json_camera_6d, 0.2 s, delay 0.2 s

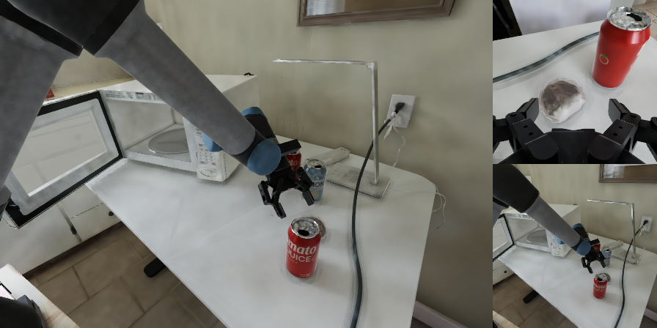R 130 115 570, 40 87 -27, -87 28 -41, 85. Camera 455, -5 -87 -50
{"arm": {"position": [0.130, 0.115, 0.570], "rotation": [0.282, -0.399, -0.873, -0.870, 0.277, -0.408], "gripper": 0.085}}

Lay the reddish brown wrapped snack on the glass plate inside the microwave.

{"arm": {"position": [0.152, 0.124, 0.574], "rotation": [0.281, -0.399, -0.873, -0.870, 0.278, -0.407], "gripper": 0.085}}
